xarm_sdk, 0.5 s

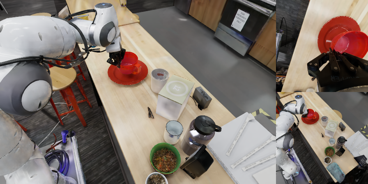R 470 401 118, 11 7 -99, 89 43 13, 5. Camera 250 -289 697, 29 60 -75, 90 -44 0
arm.set_servo_cartesian([469.8, 401.3, 117.5, 172.5, -0.5, 116.0])
arm.set_gripper_position(48)

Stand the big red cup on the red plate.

arm.set_servo_cartesian([482.3, 417.5, 99.8, 172.3, -0.1, 114.4])
arm.set_gripper_position(4)
